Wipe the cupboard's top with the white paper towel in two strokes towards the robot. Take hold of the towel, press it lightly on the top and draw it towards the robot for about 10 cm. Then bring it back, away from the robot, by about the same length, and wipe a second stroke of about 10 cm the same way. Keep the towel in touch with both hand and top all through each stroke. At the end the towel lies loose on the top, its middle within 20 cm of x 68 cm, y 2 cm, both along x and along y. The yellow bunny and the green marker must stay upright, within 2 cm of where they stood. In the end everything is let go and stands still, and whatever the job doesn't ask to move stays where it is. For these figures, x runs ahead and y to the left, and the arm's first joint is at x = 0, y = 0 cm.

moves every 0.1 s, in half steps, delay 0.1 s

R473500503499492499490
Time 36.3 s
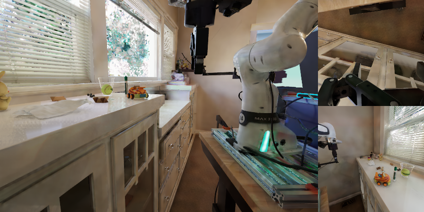C510 R526499365503598518490518402087e635412396

R444500507497482500490
R416500511496474498492
R397498515496470496500
R386498514496470496500
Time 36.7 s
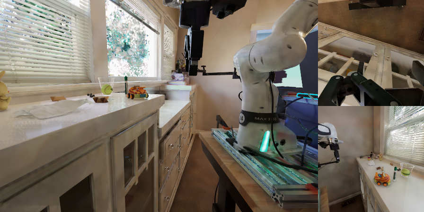C510 R520499366500599517497517401077e631410396

R409498510497476494500
R408498508497476494500
R403498509496472496500
R392496511496470498500
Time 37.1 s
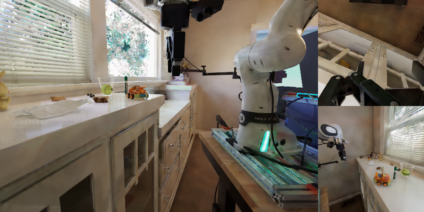C510 R507500367500599514512514402077e618405394

R412496510497476497500
R409496510497476497500
R402496511497472497500
R390496513496470498500
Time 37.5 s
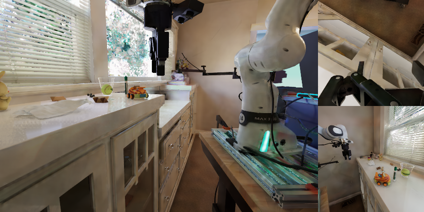C510 R496500369500599512524512404077e607402394

R410496511499476499500
R406498512499476499500
R400498512499472499500
R389496514496468498500
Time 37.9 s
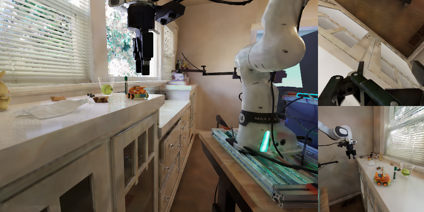C510 R486500370499599511534510407077e598400394

R409496512497476500500
R406498515497476500500
R400498515497472500500
R389496514497468500500
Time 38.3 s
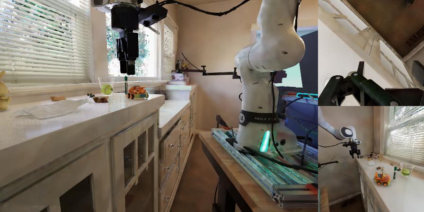C510 R475500371499600509545508411077e587400394

R407498514497476500500
R404500514499476499500
R399498513499474499500
R387496515497470500500
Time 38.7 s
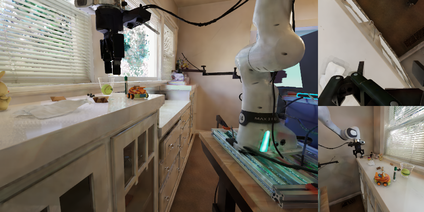C510 R463500373499600506556506417077e577401393

R410496514499476499500
R410498517497474497500
R406496515497472497500
R397494517496468496500
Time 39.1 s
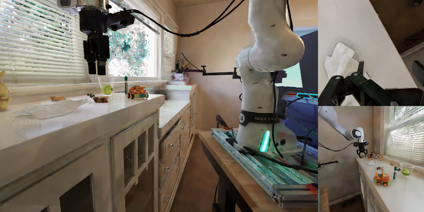C510 R451500374498600504566505425077e567404394

R419494514499476496500
R414496513497476494500
R416494511496476496500
R414492513496476496500
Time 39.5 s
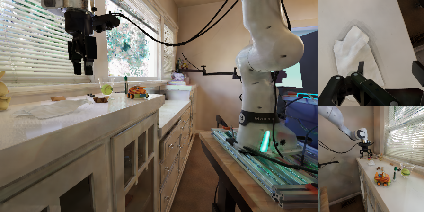C510 R438500376498600503576503435077e556408394

R420494513496478496500
R437494508497482497500
R446494506497484497500
R455492503497486497500
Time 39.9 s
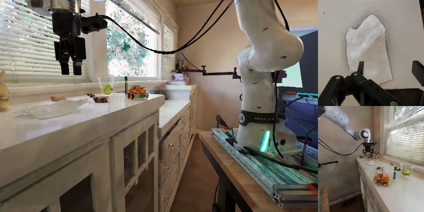C510 R430501378499600502581502441077e548412394

R460490504497488497500
R464490505497490497500
R467492505497490497500
R467492505497490497500
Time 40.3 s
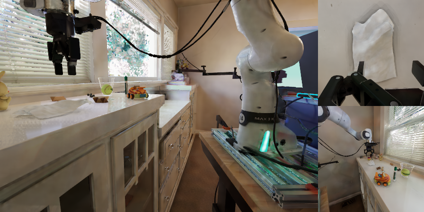C510 R426501378499600501583501445077e544415394

R469492504497490497500
R471492504499492499500
R479492503499494499500
R484492503
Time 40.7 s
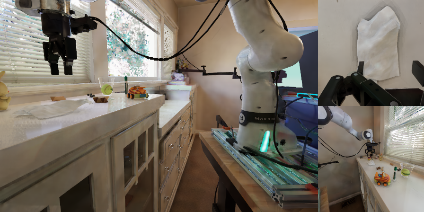C510 R422501378500600501585501447077e541417394

R489492502
R491492502
R493492504
R493492504
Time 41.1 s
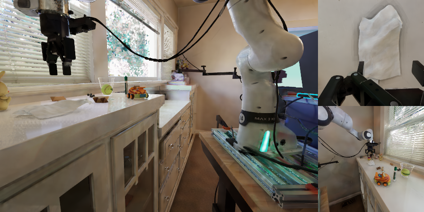C510 R422501378500600501585501448077e540418394

R494492503
R496496501
hold
hold
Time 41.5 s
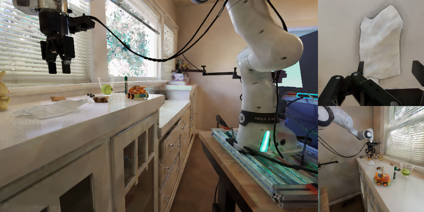C510 R421500379500600500586500449077e539418395

hold
hold
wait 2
R497528497500494500500
R493560493500490500500
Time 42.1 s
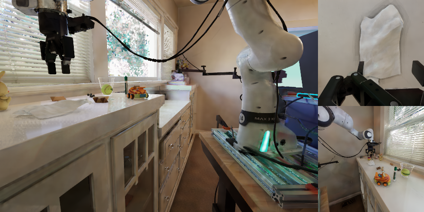C510 R421500378500600500586500449077e538419395

R489590488500486500500
R482608486500486503500
R486614491498490504500
R492604494500494506500
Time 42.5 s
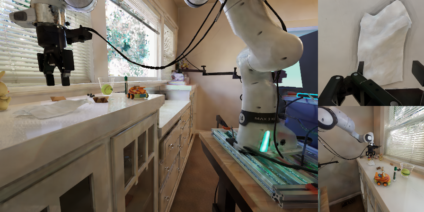C510 R419514377502600500589498455077e535422395

R496576498
R500558500
R500548500
R501544501
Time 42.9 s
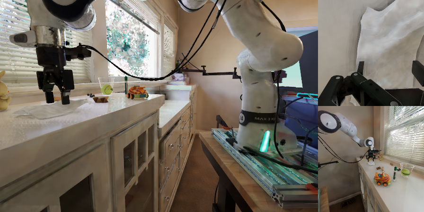C510 R419524376502600500590498456077e532425395

R501546501
R503540500
R506544500
R506548500
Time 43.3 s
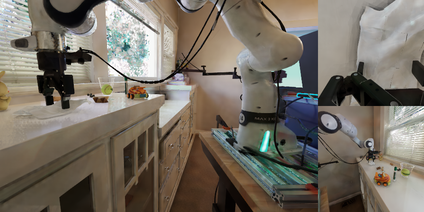C510 R418527377501600500590499457077e531426395

R507546499
R507550499
R507556499
R507552499499500501466
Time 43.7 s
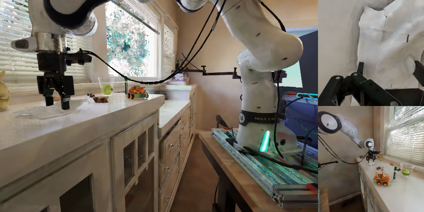C510 R418527377500600500590500457077e531426395

R507550499500500500466
R510544499500500500460
R517544498500500497460
R523548496499500496460
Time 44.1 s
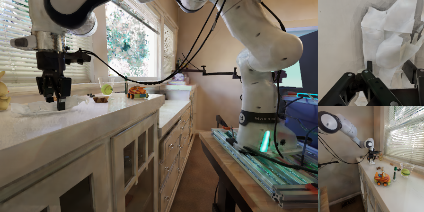C510 R416526377498600501590502457048e531426395

R527552494499500493460
R530554492499500493467
R533558492499500493476
R533558492499500493476
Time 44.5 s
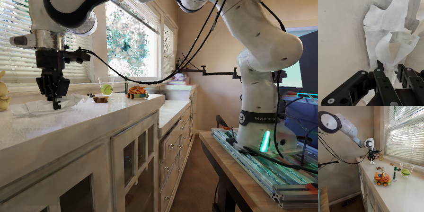C510 R415525377496600501590503457024e531426395

R533558492499500493476
R533558492499500493490
R532558493499500493490
R532558493499500493490
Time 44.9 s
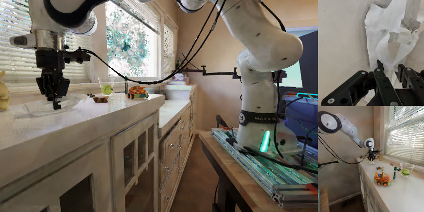C510 R415525377496600501590503457024e531426395

R532558493499500493490
R532558493499500493490
R532554493499500493490
R532550493499500493490
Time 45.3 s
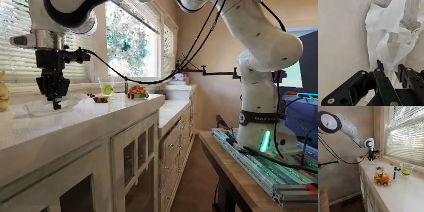C510 R415525377496600500590503457024e531426395

R532548493499500493490
R500500500500500500490
hold
hold
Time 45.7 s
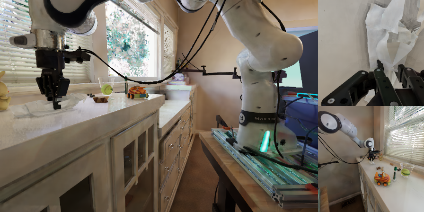C510 R415525377496600500590503457024e531426395

hold
hold
hold
hold
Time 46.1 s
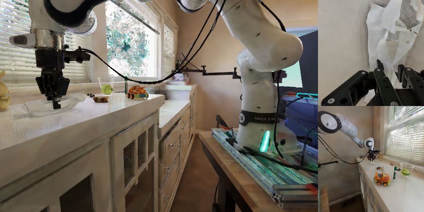C510 R415525377496600501590504457024e531426395

hold
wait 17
R511512501
R520524501500500500479
R545524502500500500479
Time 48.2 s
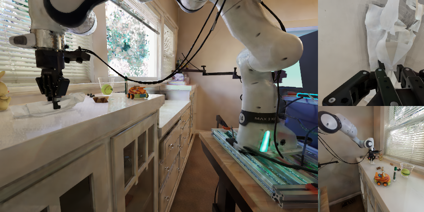C510 R415525377496600501590504457021e532426395

R572522502500500500479
R600522504
R627520506
R641520507499502493490
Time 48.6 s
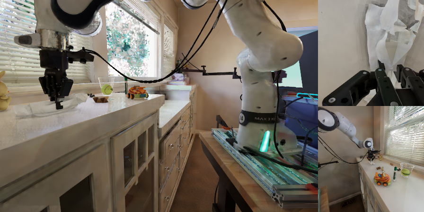C510 R419525377493600501590506458021e536421395

R648520509499502493490
R640518509499502493490
R628518508500502494490
R606518507
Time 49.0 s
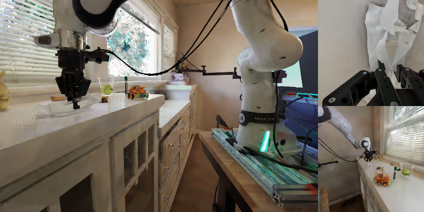C510 R432525378494600501590505458021e544414395

R585518504
R550518501
R518518500
R479518498
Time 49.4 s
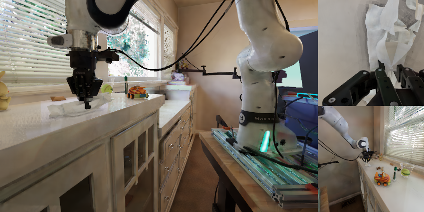C510 R439525378495600502591505458021e550411395

R448518496
R431518495
R407518495
R393520495
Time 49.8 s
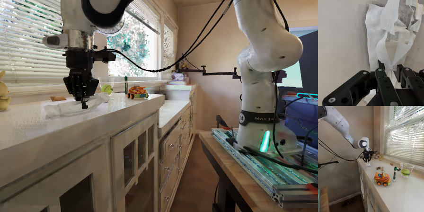C510 R435525378496600501590504458021e547413395

R390520494
R386522496
R384522494
R403522494
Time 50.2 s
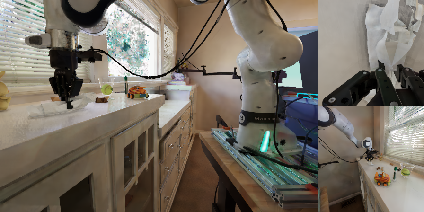C510 R423525378497600500590503457021e538420395

R421522496
R455522498
R480520499
R518520502
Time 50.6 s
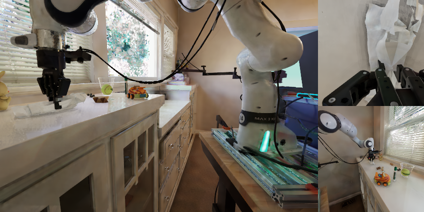C510 R416525377497600500590503456021e532425395

R548518502
R578518503
R607518505
R606516507
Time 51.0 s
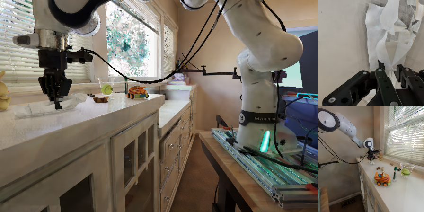C510 R417525377495600500590505457021e534423395

R614516507
R610518508
R603518507
R590516505
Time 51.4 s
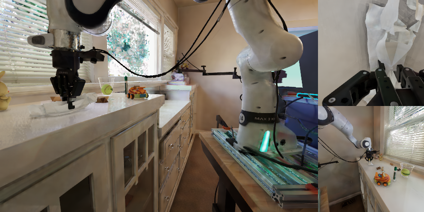C510 R427525378495600501591505458021e541417395

R583516503
R574516501
R568518501
R562518500
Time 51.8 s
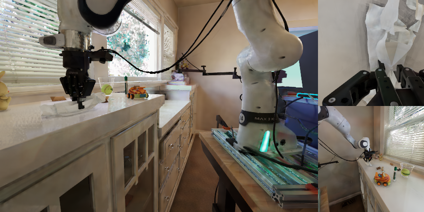C510 R434525378495600502591505458021e546413395

R558518499
R555518499
R552518498
R552518498
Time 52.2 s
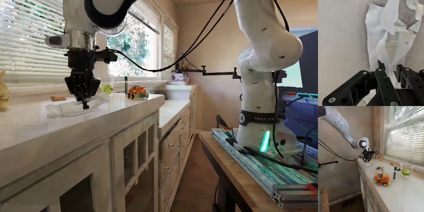C510 R438525379495600502591506458021e549411395

R550518498
R544518498
R541518498
R537518496
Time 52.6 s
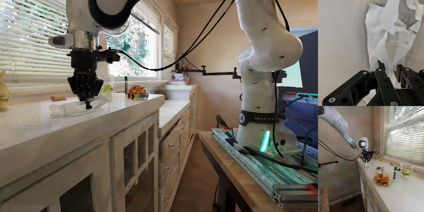C510 R440525379495600502591506458021e551411395

R534518496
R500500500500500500490
hold
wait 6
R500498500500500500540
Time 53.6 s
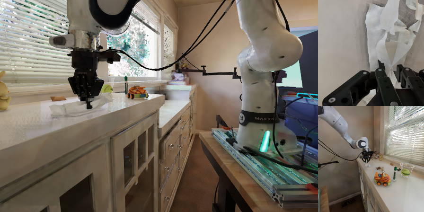C510 R440525379495600502591506458021e551410395

R500496500500500500540
R500490500500500500540
R500484500500500500535
R500464500500500500526
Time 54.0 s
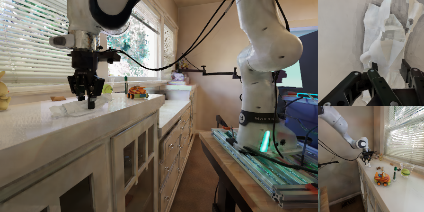C510 R440525379495600502591505458045e551410395

R500444500500500500516
R499404499500500500506
R499370499
R500344497
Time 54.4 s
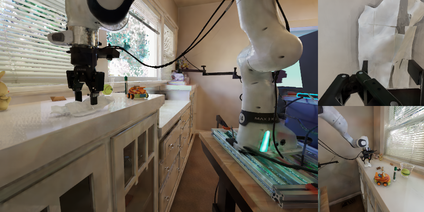C510 R440519379496600503591505458065e553409395

R503332497
R506374497
R506420497
R506460497
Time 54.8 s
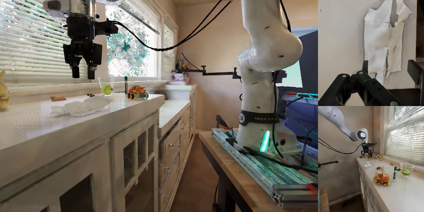C510 R439500379495600503591506458065e558407395

R503482497
R503484497
R501484499
R501484499
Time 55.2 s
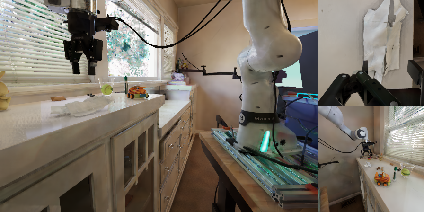C510 R440499379496600502591505458065e559406395

R501488499
R501492499
R503496500
hold
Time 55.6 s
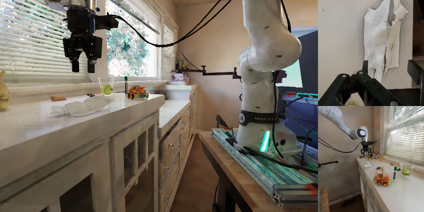C510 R440498379495600502591505458065e559406395

hold
hold
hold
hold
